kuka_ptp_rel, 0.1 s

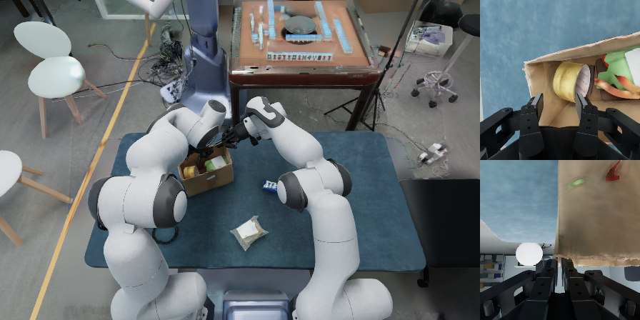R joints 11 53 8 -71 61 110 19, 670 147 163, -21 85 -48, -97 -23 2, 5. L joints 14 15 -23 -115 33 117 -81, 568 255 192, -6 41 -91, 14 -90 -41, 42. Camera -101 7 1182, 56 4 -83, 3 -100 -2

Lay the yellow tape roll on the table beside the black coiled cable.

R: GRIP(0.2)
L: PTP_REL {A1 -1.19, A2 1.97, A3 0.42, A4 0.28, A5 3.14, A6 -0.97, A7 -2.61}
L: GRIP(42.1)
